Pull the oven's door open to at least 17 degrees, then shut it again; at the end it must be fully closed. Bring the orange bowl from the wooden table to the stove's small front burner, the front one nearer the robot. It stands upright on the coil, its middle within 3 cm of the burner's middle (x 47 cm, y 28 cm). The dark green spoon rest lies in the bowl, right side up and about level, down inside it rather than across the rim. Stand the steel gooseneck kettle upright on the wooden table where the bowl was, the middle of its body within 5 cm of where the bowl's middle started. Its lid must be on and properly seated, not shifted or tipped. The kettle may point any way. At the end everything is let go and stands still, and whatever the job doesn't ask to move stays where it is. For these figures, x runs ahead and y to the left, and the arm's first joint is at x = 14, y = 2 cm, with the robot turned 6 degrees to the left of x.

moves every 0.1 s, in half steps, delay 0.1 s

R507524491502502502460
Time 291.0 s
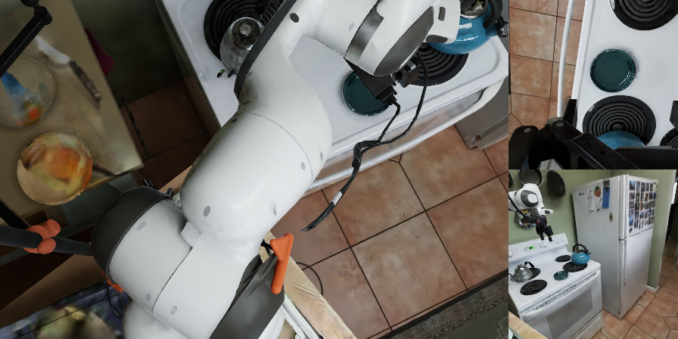C580 R556725344507600499443505582088e481637247

R514548484507502505460
R523572477509504507461
R529586472511504509472
R527584472511502509482
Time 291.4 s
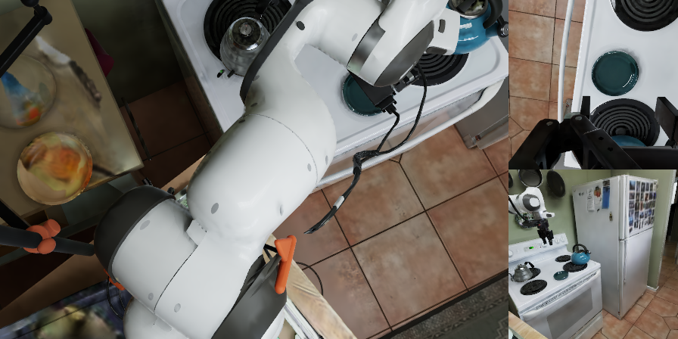C580 R558732341506600501445503583060e482637247

R527584472513502508492
R527582472515502508500
R525576475515502506500
R527578472513502506500
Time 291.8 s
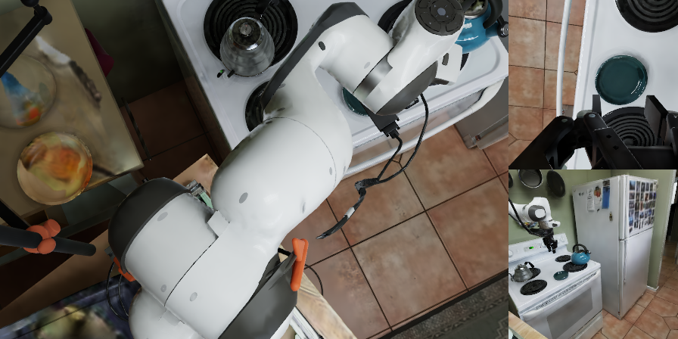C580 R561745337501600505447496585047e485637249

R527580472513502508500
R527576474513502506500
R529580474513502506500
R529582474513502506500
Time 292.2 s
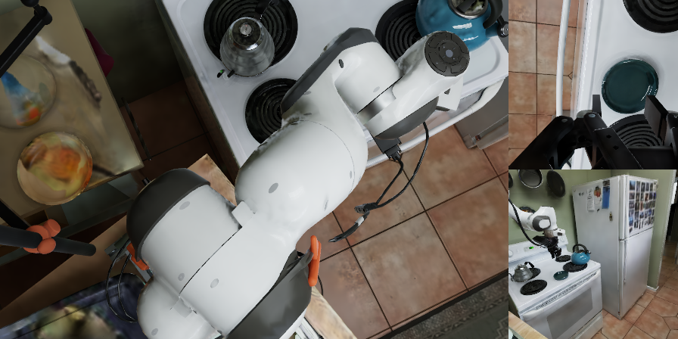C580 R565757333498599510449490585047e489638251

R529578474513502506500
R531582474513502506500
R533584471513504506500
R531580474513504506500
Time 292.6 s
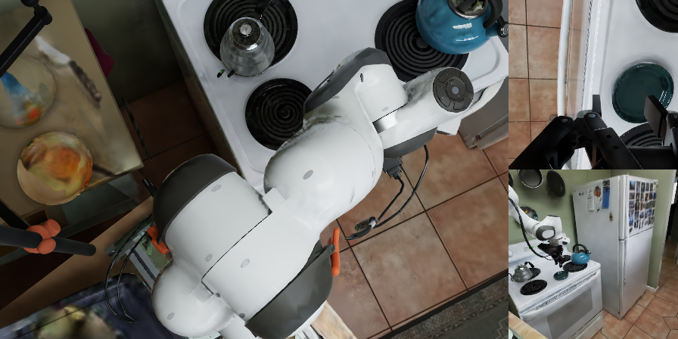C580 R568769329494599516451483585047e496639255

R533582473511502507500
R535584473513502504500
R535580475511502505500
R535582473511502505500
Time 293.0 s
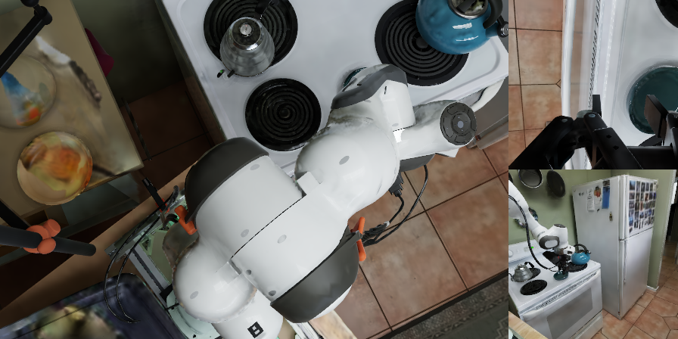C580 R571780325490597521453477585047e503641259

R537584473511504505500
R540578479513504504500
R544582480513502504500
R546586484513502504500
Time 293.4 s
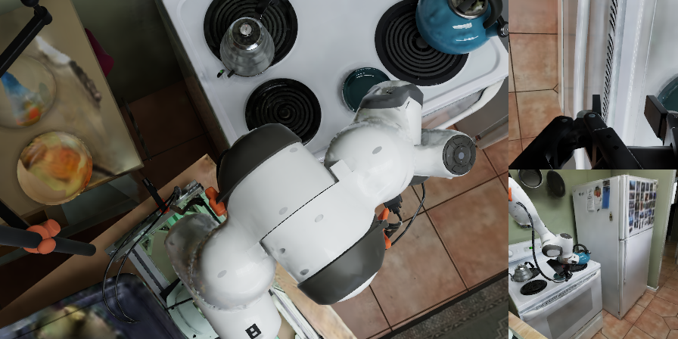C580 R574793319486596526457471585047e513645265

R545582488511502505500
R538590497510502503500
R533594504510502503500
R529592508510502501500
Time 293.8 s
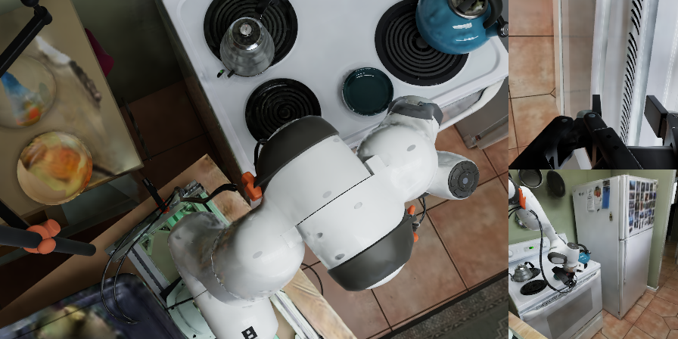C580 R577805315483594530459465584047e523652268

R522590517508502501500
R519584524506502499500
R518574528
R516558526
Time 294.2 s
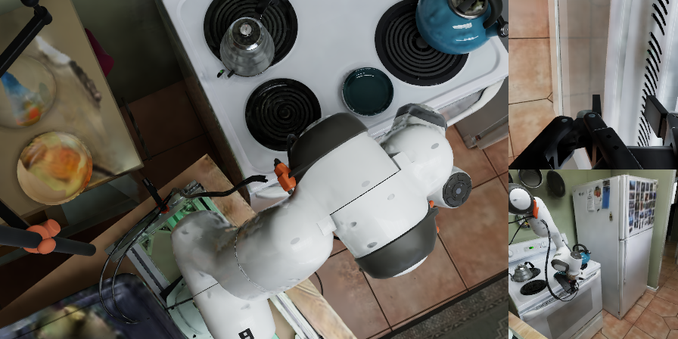C580 R577818316481593533461463584047e533660272

R515548524505500495500
R515538522505500495500
R516530518505500495500
R516524516
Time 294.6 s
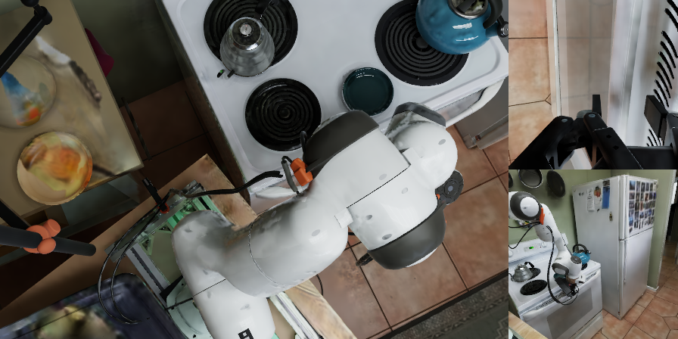C580 R577825318481593533460462584047e538665274

R516522514
R514520514
R514520514
R512520515
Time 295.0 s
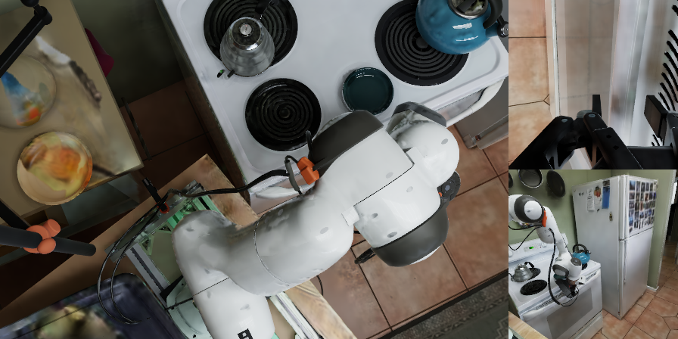C580 R577828319481592533460462583047e540668275

R514516512501502496460
R515510510502502498460
R515504508504502497460
R515502506503502496466
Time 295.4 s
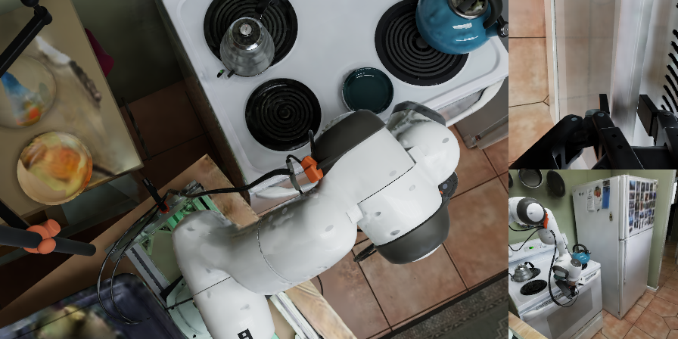C580 R576830320481592533460462583029e541669276

R515500506503502496476
R513500506504502497479
R513500506502502498479
R513500506502500498479
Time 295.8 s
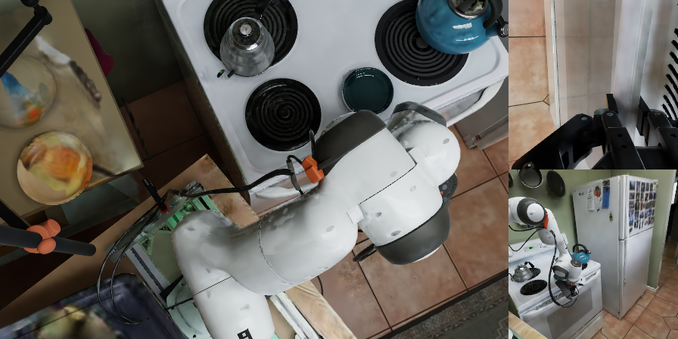C580 R577830320482592534461462584021e541670276

R513500506
R513500506
R513500506
R513500506
R513500506
R513500506
R513500506
R513500506
R513500506
R513500506
R513500506
R513500506
R513500506
R513500506
R513500506
R513500506
R513500506
R519502493
R526504480
R537508459
R546514439
R557520416
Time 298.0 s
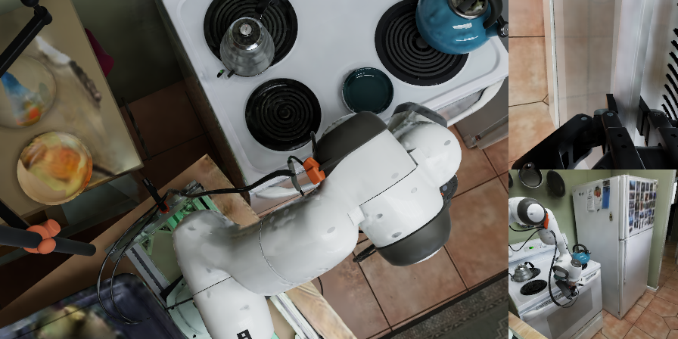C580 R577830320481592534461461583021e542670275

R568526392
R578534373497502494490
R584540360495502493490
R575536377491502491490
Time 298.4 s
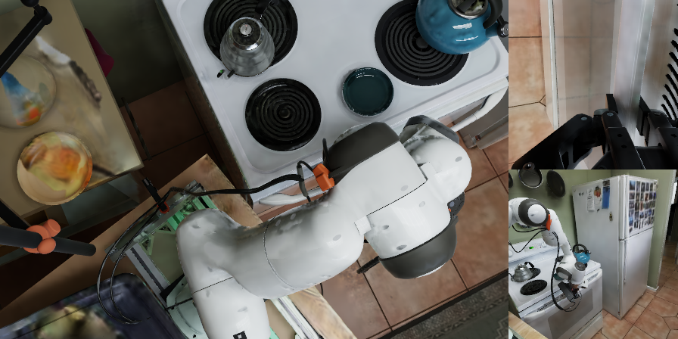C580 R579831316479590538461457582021e544670271

R575542377491500491490
R573546379489500493490
R575552377491498493490
R576558371491498493490
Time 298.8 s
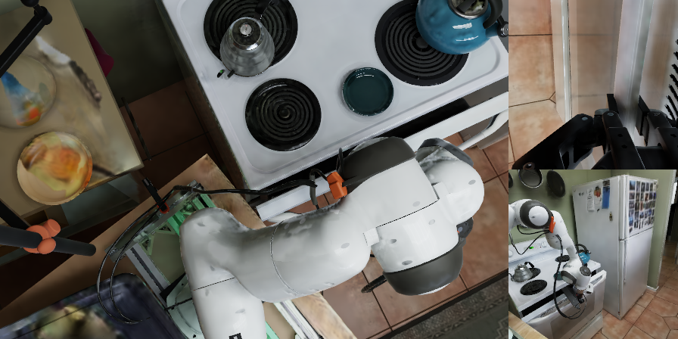C580 R585834304481590539462457582020e548672266

R577562369491498493490
R574566373491498495490
R562554401491498495490
R553552414492496497490
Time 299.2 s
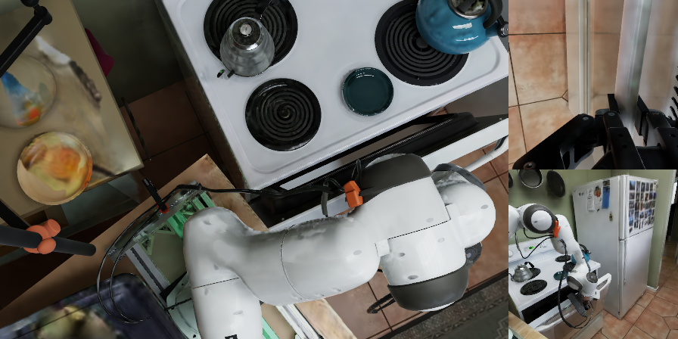C580 R591839291482591538462458582019e552677261

R547548427492496497490
R542544436492496497490
R533530457494496497490
R523520475494496497490
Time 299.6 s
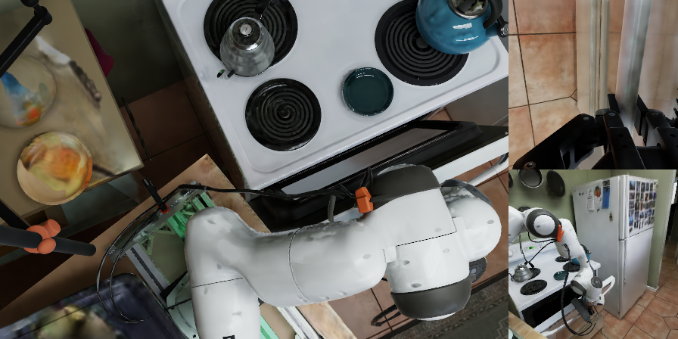C580 R595844282483591537462459583018e556681258

R517512490494496499490
R514508496494496499490
R510504501494496499490
R509502505494496499490
R505498509494496499490
R504496514494496499490
R504496514494496499490
R504496514494496499490
R504496514494496499490
R504496514494496499490
R504496514494496499490
R504496514494496499490
R504496514494496499490
R504496514494496499490
R504496514494496499490
R504496514494496499490
R504496514494496499490
R504496514494496499490
R504496514494496499490
R496486533494496499490
R486476550494496499490
R476464576494496499490
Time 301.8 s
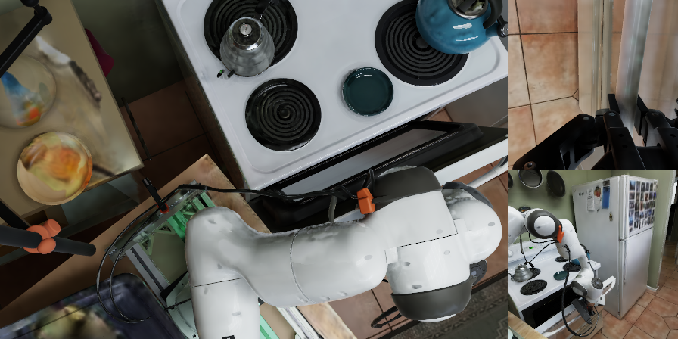C580 R596844282483591537462459583018e556681258

R463454600496496499490
R457448615
R450446626
R449448630
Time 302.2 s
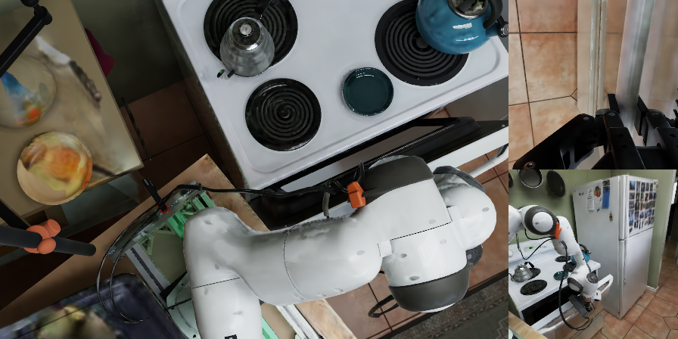C580 R592840289484592534460462583019e553677262

R452454623
R453460619
R458468608
R466474593
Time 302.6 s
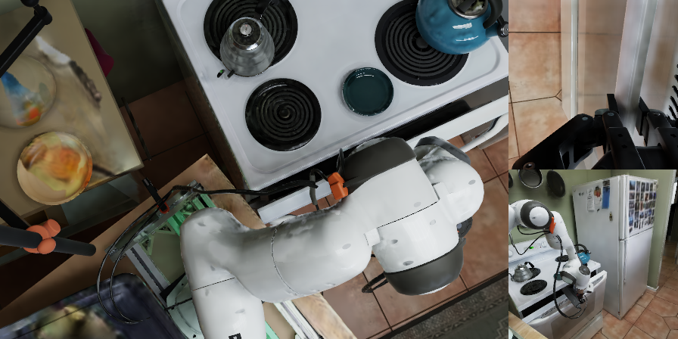C580 R585834305483592535459461582020e548673267

R475480574
R485486552496504501490
R493490535496506499490
R499492524494506499490
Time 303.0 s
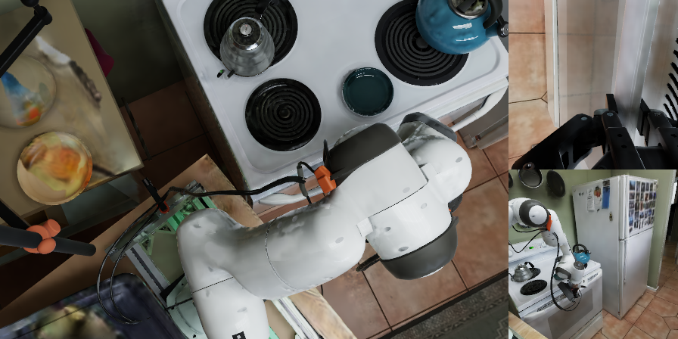C580 R579832317481591536459459581021e544671271

R502494518496506499490
R504494514496506497490
R504494512496504497490
R504494512496504497490
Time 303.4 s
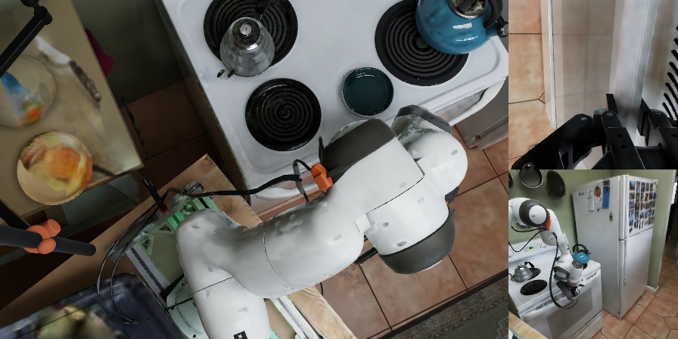C580 R577831320481591536459459582021e543671273

R504494514496504499490
R502494516496504499490
R502494516496504499490
R502494516496504499490
R502494516
R502494516
R502494516
R502494516
R502494516
R502494516
R502494516
R502494516
R502494516
R502494516
R502494516
R502494516496504499526
R502494516496504499526
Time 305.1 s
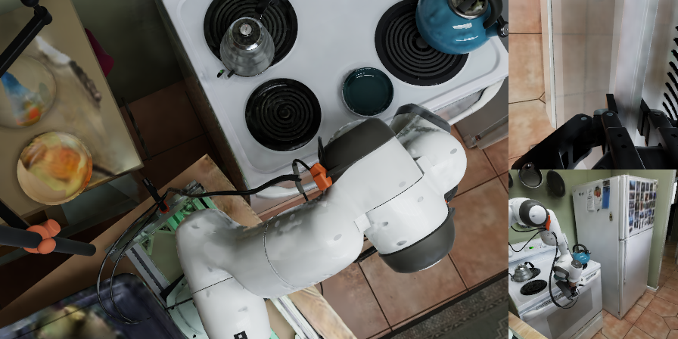C580 R577831321482592536459460582021e543671273

R502494516496504499526
R498496512496504499517
R495498505496502501508
R496498497
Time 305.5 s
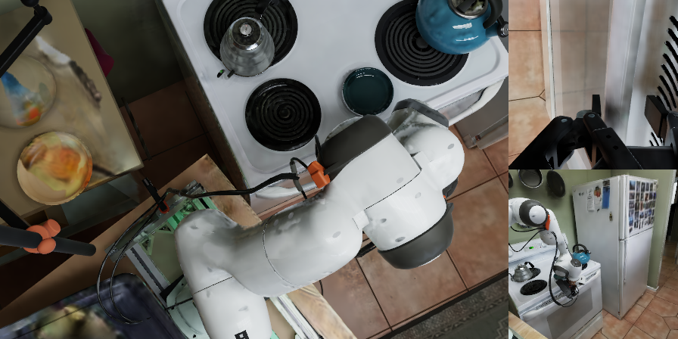C580 R578830324483592535460461583047e543671274

R499498490
R500498488
R499498492
R497496494
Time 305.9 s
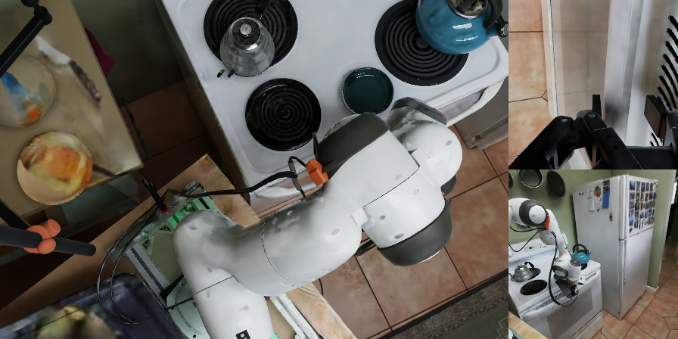C580 R578831323483592535461462584047e542671275

R494496499
R494496499
R500470486
R508446471
R512408454
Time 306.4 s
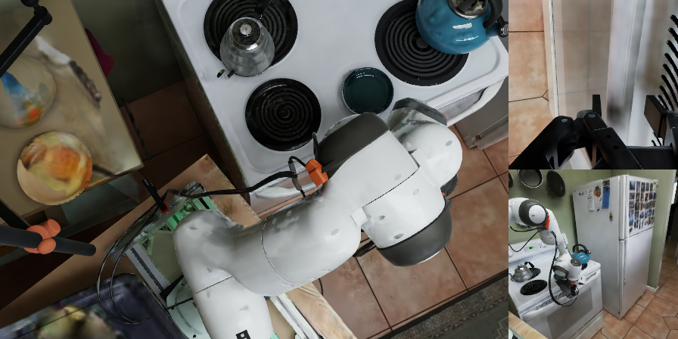C580 R579830322484592534461462584047e541669274

R513380442500496502500
R493360444500490502500
R473350449501484504500
R443350463501476504500
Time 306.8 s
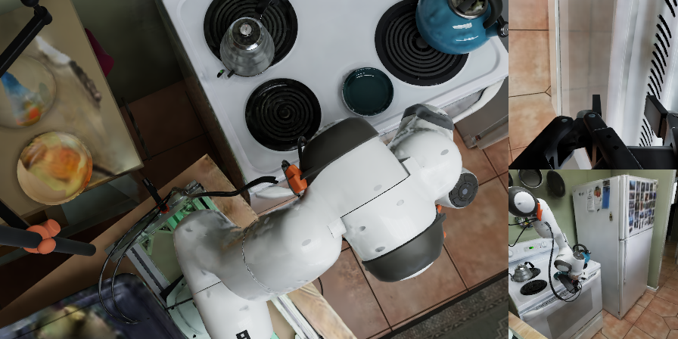C580 R582815316482592534458462582047e534659270

R424356472501472504500
R401370485501468504489
R388382493501464504489
R387410501500466502491
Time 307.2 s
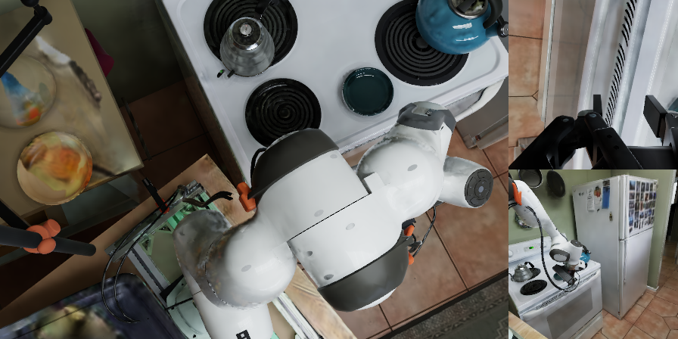C580 R573795313475591532448459575040e518647262

R392432506500470502500
R400450509498474500500
R405466515498474500500
R406476519498476500500
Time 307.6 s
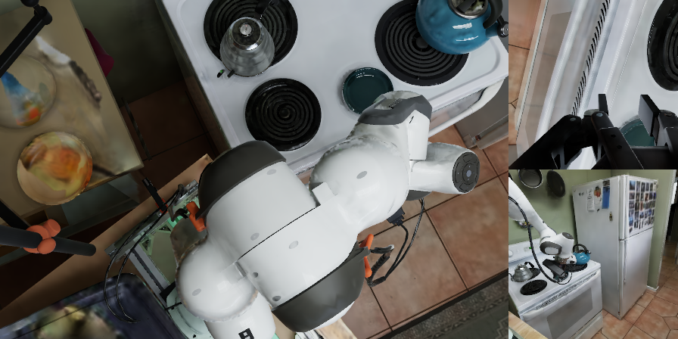C580 R557785315469591529438458566036e504641257

R408480522500476500500
R408482524500476500500
R409482526500476500500
R409482528500478500500
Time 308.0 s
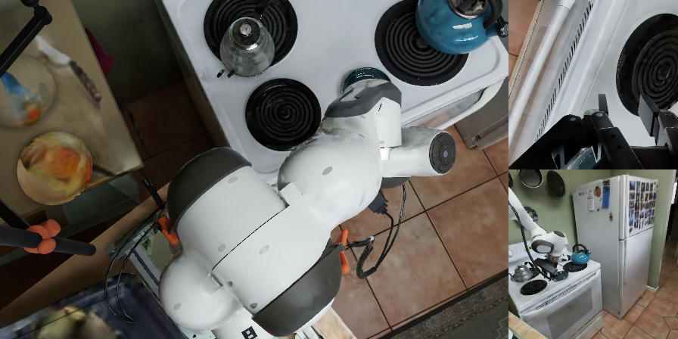C580 R543783319465590524431457558036e497639256

R409484530502478500500
R407484530502478500500
R409484530504480501500
R407482530504480501500
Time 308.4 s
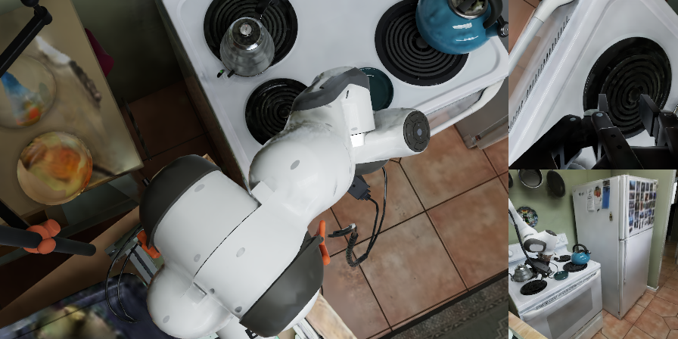C580 R529781323461590519424457549036e491638255

R407482530504480501500
R407484530504480501500
R405484529504480501500
R403486527504480501500
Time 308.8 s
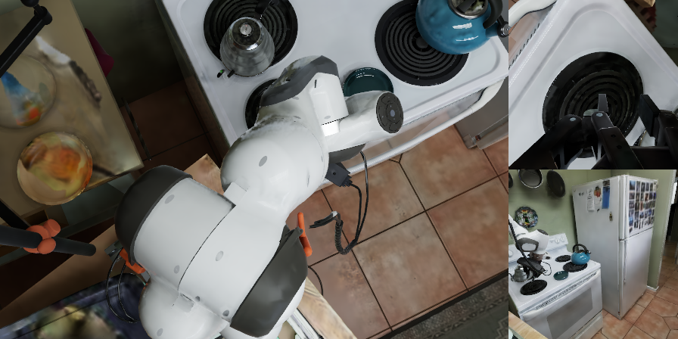C580 R515780327458590514419456540036e486638253

R404486525502480502500
R404486523502480502500
R404488521504480503500
R404488519504480503500
